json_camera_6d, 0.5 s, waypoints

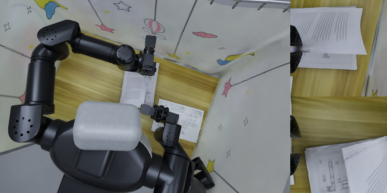R 50 92 1063, -24 -2 97, 30 -95 5, 27. L 8 -124 947, 0 7 100, 99 15 -1, 9. Camera 1125, 0 -7 -100
{"right": {"position": [0.050, 0.092, 1.063], "rotation": [-0.924, -0.304, -0.230, 0.300, -0.952, 0.055], "gripper": 0.027}, "left": {"position": [0.008, -0.124, 0.947], "rotation": [0.147, -0.987, 0.065, 0.989, 0.147, -0.010], "gripper": 0.009}}

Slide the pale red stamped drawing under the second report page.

{"right": {"position": [0.045, 0.109, 1.051], "rotation": [-0.727, -0.584, -0.362, 0.604, -0.794, 0.067], "gripper": 0.028}, "left": {"position": [0.007, -0.123, 0.947], "rotation": [0.147, -0.987, 0.065, 0.989, 0.147, -0.010], "gripper": 0.000}}
